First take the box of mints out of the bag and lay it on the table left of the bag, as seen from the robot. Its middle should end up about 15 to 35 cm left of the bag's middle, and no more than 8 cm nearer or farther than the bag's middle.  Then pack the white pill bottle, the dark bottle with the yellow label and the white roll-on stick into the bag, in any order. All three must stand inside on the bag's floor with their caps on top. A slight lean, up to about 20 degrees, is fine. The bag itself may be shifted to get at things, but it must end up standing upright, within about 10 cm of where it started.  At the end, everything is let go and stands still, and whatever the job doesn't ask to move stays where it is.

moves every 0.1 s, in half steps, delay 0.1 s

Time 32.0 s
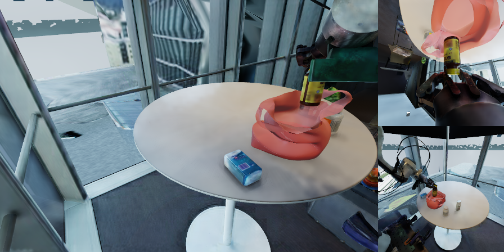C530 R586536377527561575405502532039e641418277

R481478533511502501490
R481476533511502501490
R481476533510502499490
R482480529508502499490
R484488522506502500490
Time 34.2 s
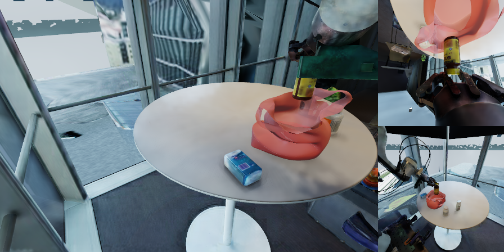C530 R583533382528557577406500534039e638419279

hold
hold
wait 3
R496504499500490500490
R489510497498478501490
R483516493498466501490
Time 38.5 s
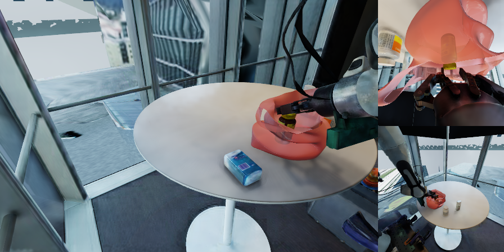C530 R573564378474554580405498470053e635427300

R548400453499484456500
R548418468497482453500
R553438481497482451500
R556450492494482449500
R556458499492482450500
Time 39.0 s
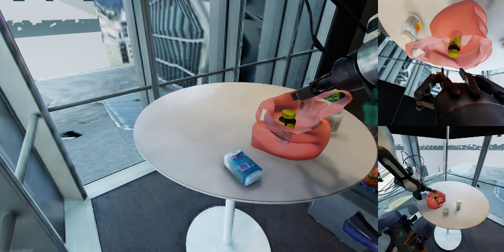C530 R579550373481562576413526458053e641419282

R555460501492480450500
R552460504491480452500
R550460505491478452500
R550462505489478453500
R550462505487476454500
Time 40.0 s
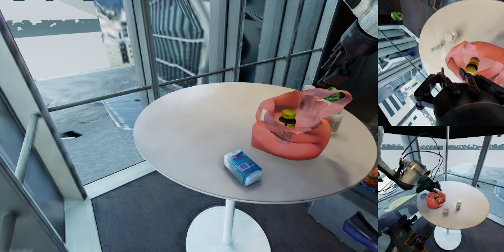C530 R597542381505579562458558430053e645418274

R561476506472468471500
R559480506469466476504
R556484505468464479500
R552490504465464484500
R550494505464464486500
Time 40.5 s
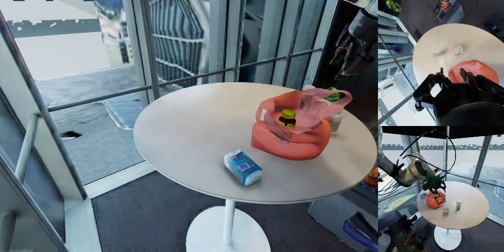C530 R608541385508588547482548414057e648417273

R545500509463462491500
R539508510462462493500
R531520511461460498500
R525532513460460500500
R517540513461460502500
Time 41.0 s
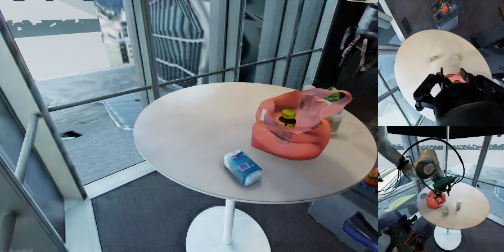C530 R620543387505597525509524403057e650418278

R511546513461460502500
R504550511463458503500
R497550511467462502500
R492538509474470504500
R490532507484482503500
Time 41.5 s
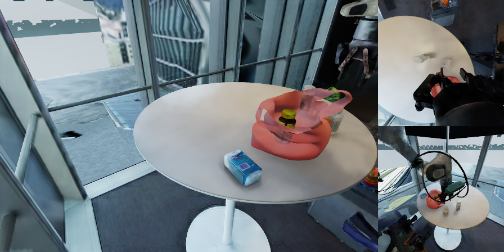C530 R624553388502600504534504406057e647421289

R489524506490490503500
R490518503495496504500
R490514501
R490510503
R491510505
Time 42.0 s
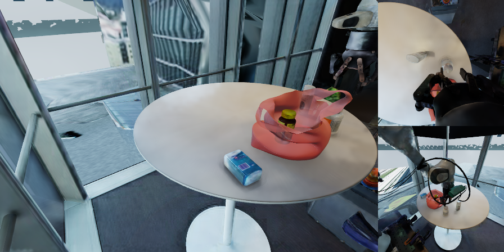C530 R624558388502600500539499408057e645423295

R492512507
R492510507
R492504507
R492498507
R492494507
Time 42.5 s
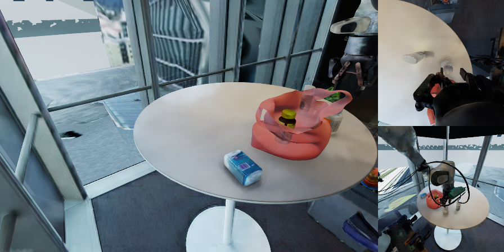C530 R624561388502600499539498408057e645424296

R492492507
R492492507
R494492506
R497494503
R496496501
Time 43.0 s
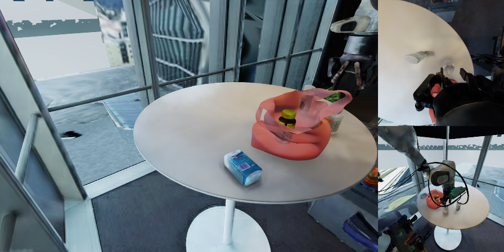C530 R624560389500600500538500407057e645424297

R497498497
R497498497
R497498497
R497498497
hold
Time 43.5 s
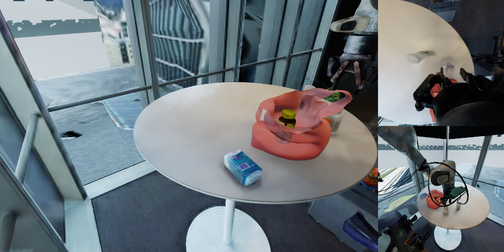C530 R623560390500600500538500408057e645424296

hold
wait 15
R494520496
R489542493
R484562490
R483578493497500499500
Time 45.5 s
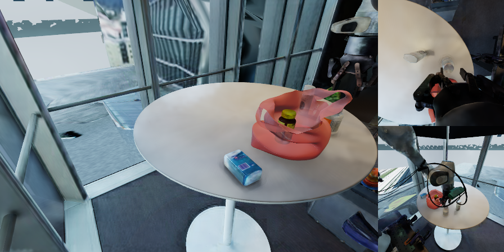C530 R623562387500600500538500408057e644424297

R485582499
R487578506
R491558511
R492538513
R496532508
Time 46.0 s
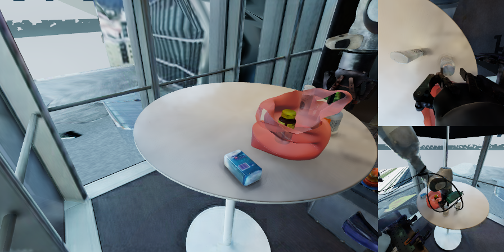C530 R621571386500600500538500408057e642426302

R496532508
R496532508498500501460
R496532508498500501460
R499532503497500499460
R501534497496500499460
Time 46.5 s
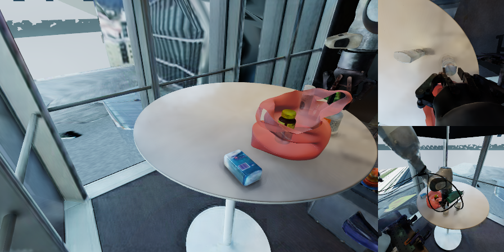C530 R620570388499600502538502408036e642426301

R502538493493500498464
R504542492493500498473
R503516491493500498483
R505490488493500498490
R506452486491508499500
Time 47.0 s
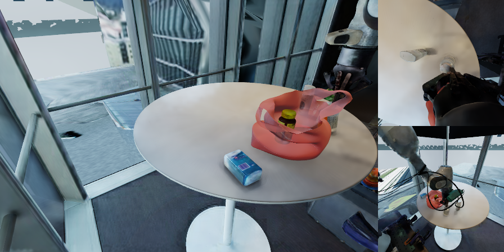C530 R620568389499600503538503408001e643425300

R505408490493516498500
R505364496496528499500
R504332501497536499500
R508320498499542498500
R509320495499544498500
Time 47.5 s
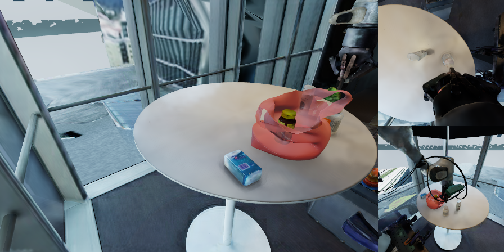C530 R619549388499600500522500402000e646421290

R503328489499546496500
R495336485499546496500
R464362467499546496500
R436386451499546496500
R422430441498542494500
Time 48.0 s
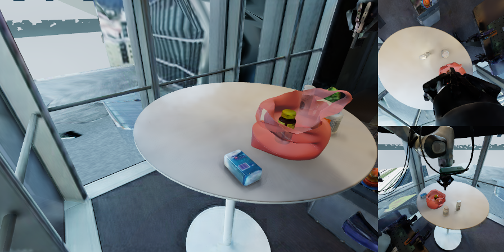C530 R615523385498600500495500400000e650418276

R417466438499536496500
R420490442497534497500
R449500458497524497500
R455516460497524497500
R455526458497526499500
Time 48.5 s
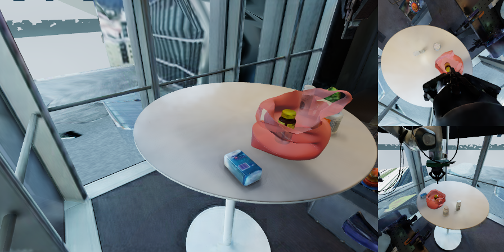C530 R599518375500600500473500404000e649417270

R444536455497528499500
R454528467500522500500
R453540473502522499500
R460548479503522501500
R461554483503522501500
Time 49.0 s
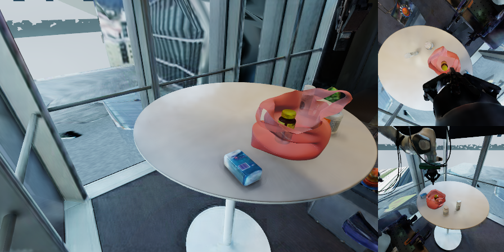C530 R590524368501600499459500409000e648417270

R463552484501520502500
R472540490500516500500
R477532495500514500500
R480526498500512500500
R483524499503510501500
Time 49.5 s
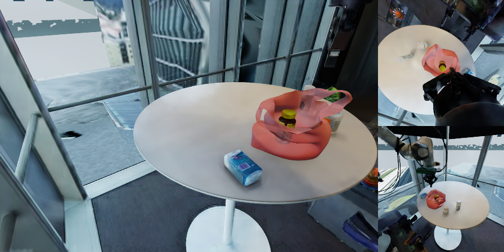C530 R586532364501600499450499413000e646417272

R483522499503508501500
R485520499503506501500
R485518499500506500500
R485518500500506500500
R486516502
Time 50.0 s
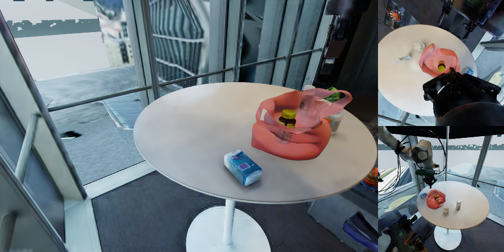C530 R584535363500600499447500416000e645418274

R489512504
R491506505
R493504504
R494502506
R495502504
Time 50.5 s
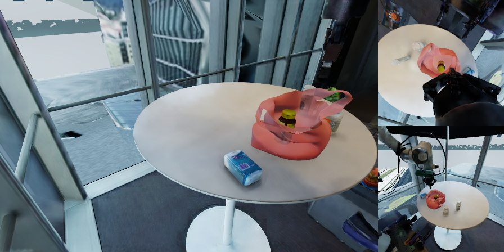C530 R583537363500600499445499416000e644418275

R497500503
hold
hold
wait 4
R517494513500490500514
R535490524500480500506
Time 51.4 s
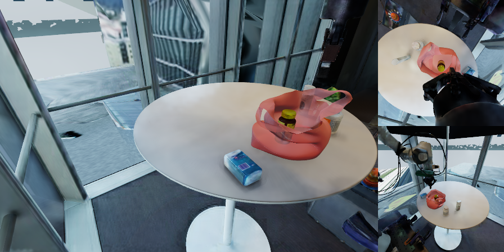C530 R582537363500600499445499416002e644418275

R561488539500464500513
R582484551499454498505
R575486543499462498507
R579486542499460498509
R580488539499454498509
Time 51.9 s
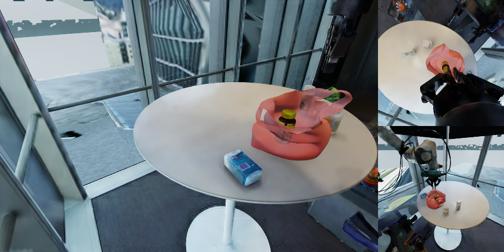C530 R592535371499600500463500407018e646418276

R568488528499460498507
R576496532497458499510
R579502537497454497510
R569504530497460497507
R567522533497458497509
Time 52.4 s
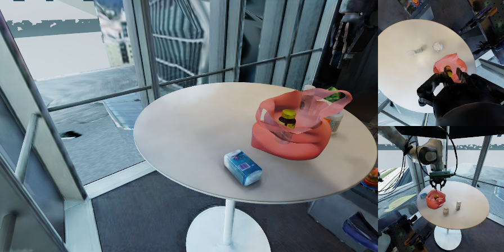C530 R604535378499600501487501401036e647418278

R565538534497454499509
R553538529499460498509
R555552533500458500513
R553562533500454500510
R545554528500460500507
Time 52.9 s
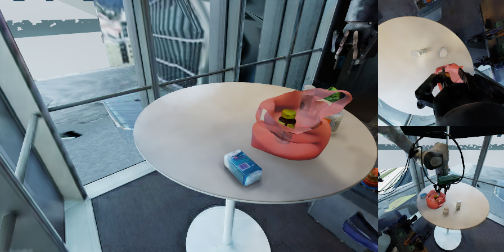C530 R613542384500600500512500401055e647419283

R543558524499462498509
R538556521500464500510
R536552520500464500510
R531542517500470500500
R528536514500480500500
